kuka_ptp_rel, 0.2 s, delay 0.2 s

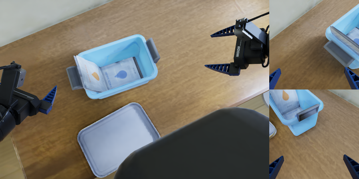R joints 20 -53 -32 -113 78 -70 31, 316 -332 205, 51 59 -63, 76 -65 1, 97. L joints -16 41 2 -118 -116 -69 -67, 444 169 213, 56 -55 -62, -72 -69 -5, 96. Camera 145 10 853, 24 -12 -96, -44 -90 0

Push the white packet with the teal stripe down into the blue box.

R: PTP_REL {A1 -3.34, A2 -3.08, A3 3.62, A4 2.20, A5 -1.18, A6 -0.11, A7 -1.22}
R: GRIP(91.7)
L: PTP_REL {A1 -2.96, A2 0.72, A3 -0.92, A4 4.17, A5 4.43, A6 -1.59, A7 4.97}
L: GRIP(95.6)
